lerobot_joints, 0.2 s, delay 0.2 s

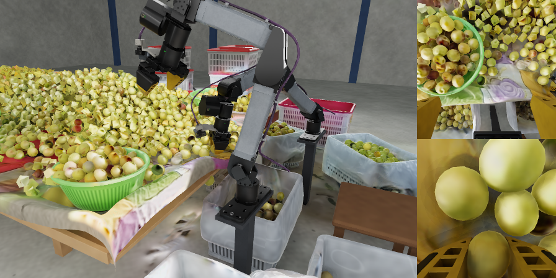R joints 63 143 126 -63 6 14, 252 110 391, 17 11 -98, 74 -67 6, 29. L joints 14 77 98 -84 6 12, 271 396 670, 47 0 -88, 0 -100 0, 93. Camera -302 1019 823, 51 -79 -34, -84 -54 0
{"right_j1.pos": 63.2, "right_j2.pos": 142.9, "right_j3.pos": 126.0, "right_j4.pos": -62.8, "right_j5.pos": 6.3, "right_j6.pos": 14.1, "right_grip.pos": 32, "left_j1.pos": 13.6, "left_j2.pos": 76.7, "left_j3.pos": 97.5, "left_j4.pos": -83.7, "left_j5.pos": 6.4, "left_j6.pos": 11.8, "left_grip.pos": 100}

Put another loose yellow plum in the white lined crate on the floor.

{"right_j1.pos": 61.8, "right_j2.pos": 130.7, "right_j3.pos": 119.3, "right_j4.pos": -60.6, "right_j5.pos": 0.5, "right_j6.pos": 13.2, "right_grip.pos": 28, "left_j1.pos": 13.6, "left_j2.pos": 76.7, "left_j3.pos": 97.5, "left_j4.pos": -83.7, "left_j5.pos": 6.4, "left_j6.pos": 11.8, "left_grip.pos": 100}
